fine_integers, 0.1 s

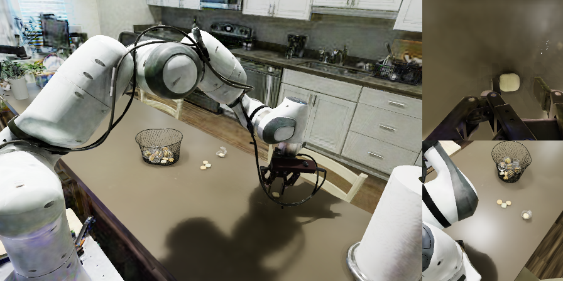R 686 -144 26, -2 1 -100, -69 73 2, 44. Camera -36 -500 625, 64 61 -47, 71 -70 5
68564,-14450,2565,11593,-29090,-297,4414

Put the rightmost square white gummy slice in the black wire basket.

69350,-14765,1046,11692,-29126,-4,4408
